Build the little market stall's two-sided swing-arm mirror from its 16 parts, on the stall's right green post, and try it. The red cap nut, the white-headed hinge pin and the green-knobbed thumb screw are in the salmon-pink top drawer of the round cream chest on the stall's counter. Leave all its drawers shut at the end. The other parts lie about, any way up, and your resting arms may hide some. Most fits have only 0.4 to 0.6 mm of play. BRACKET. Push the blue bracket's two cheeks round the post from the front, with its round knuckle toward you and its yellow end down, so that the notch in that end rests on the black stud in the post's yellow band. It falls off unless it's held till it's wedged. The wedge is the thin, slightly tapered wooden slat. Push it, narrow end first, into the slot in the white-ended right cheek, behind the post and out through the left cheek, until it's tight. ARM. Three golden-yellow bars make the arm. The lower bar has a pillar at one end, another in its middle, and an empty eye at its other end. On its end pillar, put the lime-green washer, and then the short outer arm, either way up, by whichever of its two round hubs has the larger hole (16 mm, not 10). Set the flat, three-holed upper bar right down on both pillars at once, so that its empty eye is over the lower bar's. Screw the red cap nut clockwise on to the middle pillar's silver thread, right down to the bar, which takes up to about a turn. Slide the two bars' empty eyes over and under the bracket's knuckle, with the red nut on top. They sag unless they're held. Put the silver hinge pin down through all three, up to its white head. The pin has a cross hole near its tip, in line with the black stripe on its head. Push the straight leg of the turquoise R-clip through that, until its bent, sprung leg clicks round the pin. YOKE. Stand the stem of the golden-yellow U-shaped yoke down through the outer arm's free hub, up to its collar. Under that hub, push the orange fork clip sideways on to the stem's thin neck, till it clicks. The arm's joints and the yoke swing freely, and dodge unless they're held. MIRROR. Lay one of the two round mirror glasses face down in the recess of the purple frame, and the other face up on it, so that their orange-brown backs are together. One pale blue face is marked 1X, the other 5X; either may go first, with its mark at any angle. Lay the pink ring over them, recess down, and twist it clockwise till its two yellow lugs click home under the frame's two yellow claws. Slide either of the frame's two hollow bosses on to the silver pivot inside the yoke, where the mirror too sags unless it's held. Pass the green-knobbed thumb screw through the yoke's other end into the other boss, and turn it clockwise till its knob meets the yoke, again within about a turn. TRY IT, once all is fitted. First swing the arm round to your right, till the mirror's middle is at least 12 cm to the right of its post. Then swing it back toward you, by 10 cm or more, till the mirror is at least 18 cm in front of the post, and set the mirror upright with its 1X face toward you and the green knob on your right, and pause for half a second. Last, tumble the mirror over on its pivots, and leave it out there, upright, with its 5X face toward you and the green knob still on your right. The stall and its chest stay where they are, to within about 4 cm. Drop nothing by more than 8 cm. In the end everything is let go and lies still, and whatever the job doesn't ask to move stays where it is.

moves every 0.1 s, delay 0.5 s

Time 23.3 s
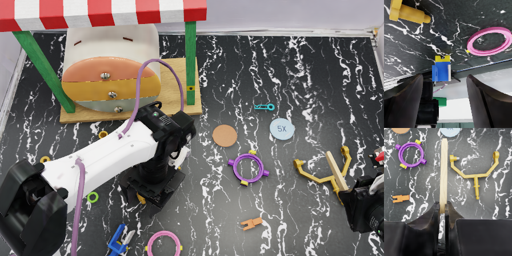C564 R574656297484556581598500519007 L475693297488597478586499449057

hold
L501499501
L501499501
L501499501
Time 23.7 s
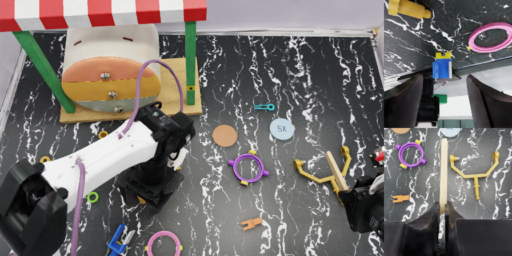C564 R574656297484556581598500519007 L474692296487596477586499449057

L501499501
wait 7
L492491488510499495500
L484481474519499491500
L476480461527499486500
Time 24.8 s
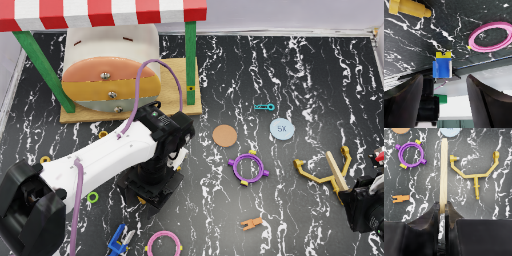C564 R574656297484556581598500519007 L474692296488597477586499449057

L477484460533499483500
L480506462533499484500
L482523466532498485500
L492523483522497491500
L501514499513496495500
L510504512507494498500
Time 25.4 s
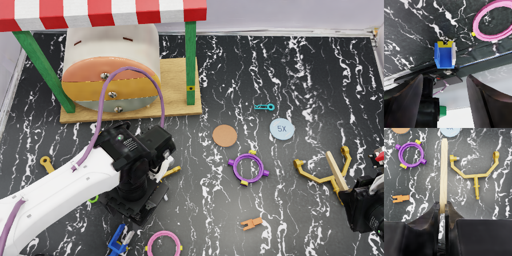C564 R574656297484556581598500519007 L465685284502600499586498449057

L509506512503496500500
L508505509503498500500
L506504508
L505504506
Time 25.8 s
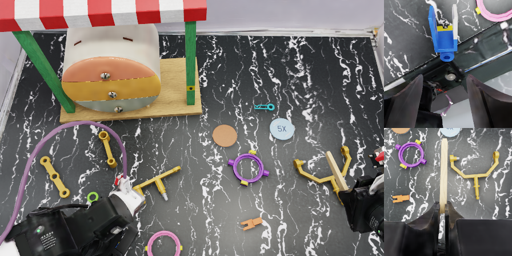C564 R574656297484556581598500519007 L458688273517596523585498447057

L503504503
L501503501
hold
hold
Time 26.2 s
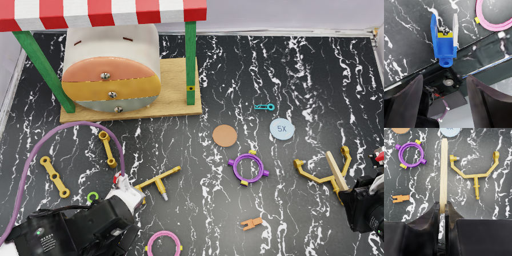C564 R574656297484556581598500519007 L460689275516595525587499450057

hold
hold
hold
L500510501
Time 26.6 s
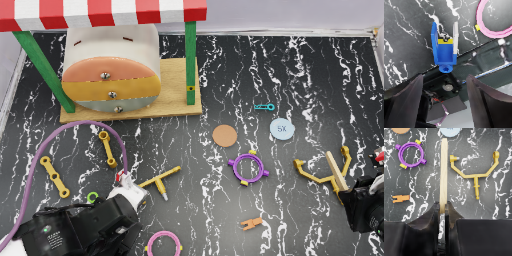C564 R574656297484556581598500519007 L460690276515595526587500451057

L501518503
L502521504499500500500
L504516505
L506511507
L506510506
L505510505
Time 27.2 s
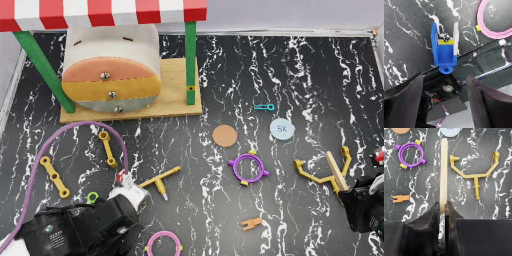C564 R574656297484556581598500519007 L460693276514596525587500451057

L504507503
L504506503
L504507502
L504508502
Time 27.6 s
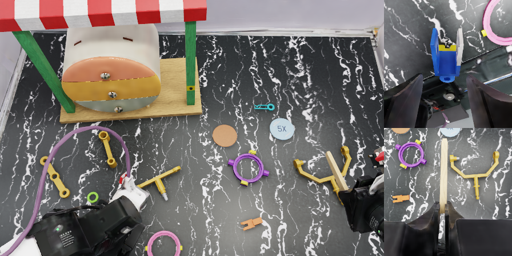C564 R574656297484556581598500519007 L460698277513596525588501452057

L504509502
L504505502
L503502501
L503500501
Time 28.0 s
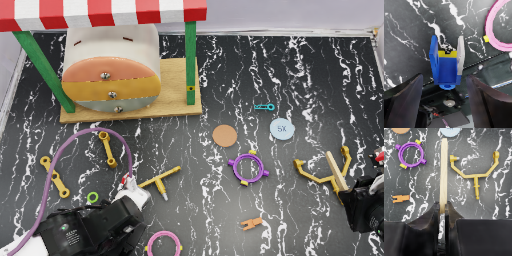C564 R574656297484556581598500519007 L460701277513596526588501452057

L502500500
L502500500
hold
hold
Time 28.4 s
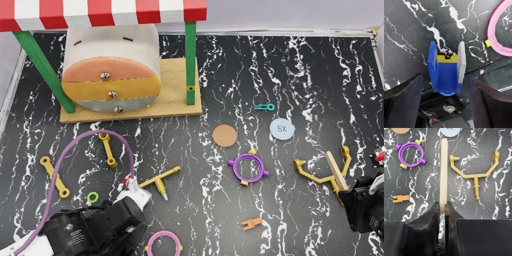C564 R574656297484556581598500519007 L461703278513596526588501452057

hold
hold
hold
hold
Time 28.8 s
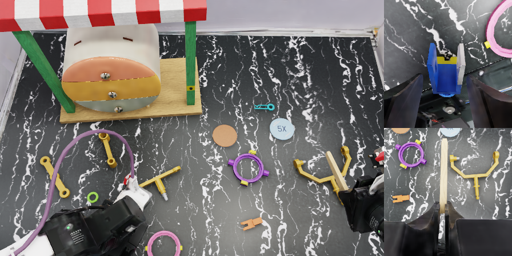C564 R574656297484556581598500519007 L461703278513596526587501451057

hold
L500499500500499500460
L500499500500499500460
L500499500500499500460
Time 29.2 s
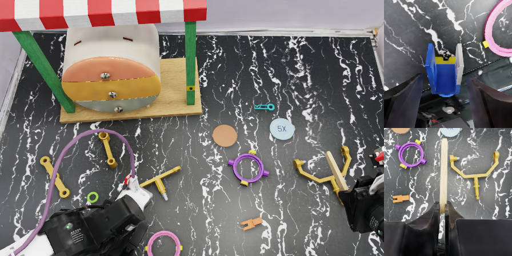C564 R574656297484556581598500519007 L461703278514596525587500451057

L500499500500499500469
L500499500500499501469
L500499500500500501469
hold
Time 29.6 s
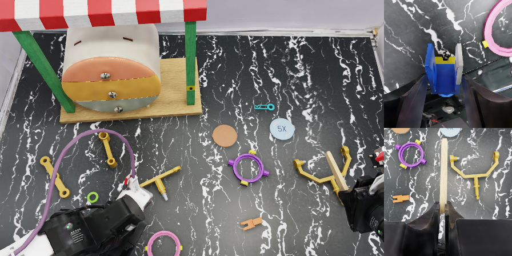C564 R574656297484556581598500519007 L461703278515596525587500451032

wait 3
L500485500
L500470501500499500490
L506462501491495501490
L513461502483491502490
L518475498470485505490
L521489493460482508490
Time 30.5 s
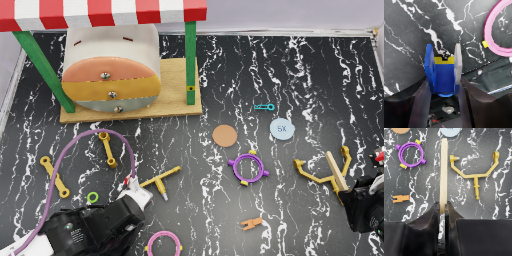C564 R574656297484556581598500519007 L461703278514596524587500451033

L523495488455478508490
L526492486454475506490
L531490490464479503490
L533491493473484502490
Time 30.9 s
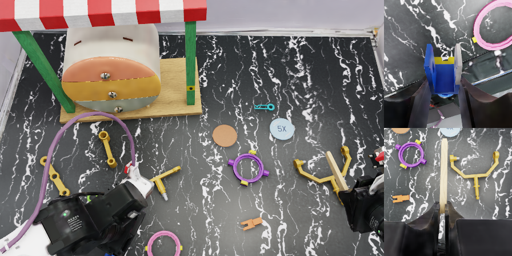C564 R574656297484556581598500519007 L464692280512597519590498456033

L534493495480488501490
L535493499483490501490
L536496502486492500490
L537497503487493500490
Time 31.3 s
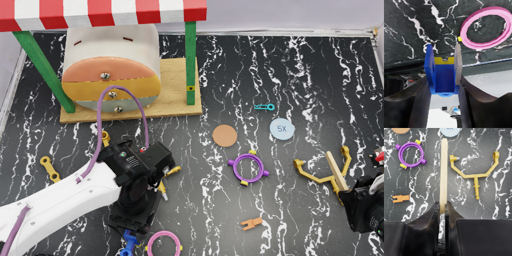C564 R574656297484556581598500519007 L473694282499597476598497480033

L531496501489495500490
L525494499491496500490
L520493496492497500490
L518493496492497500490
